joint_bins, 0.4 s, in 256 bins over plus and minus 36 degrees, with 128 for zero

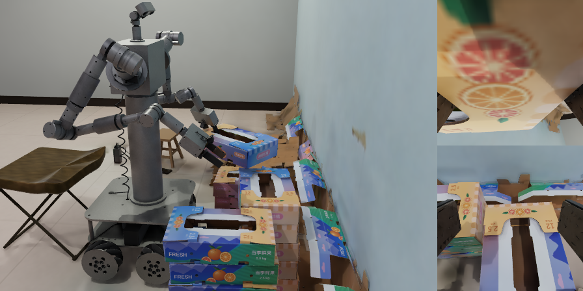R joints 61 -105 -67 -133 32 54 -10, 376 -447 720, 79 0 -61, -1 -100 -1, 78. L joints 84 106 -36 -111 24 118 70, 262 287 590, 31 40 -86, -78 62 0, 66. Camera 504 -1775 1261, -9 93 -34, 99 10 0

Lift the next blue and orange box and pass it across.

145 125 121 140 121 134 126 255 128 128 128 128 128 129 129 178
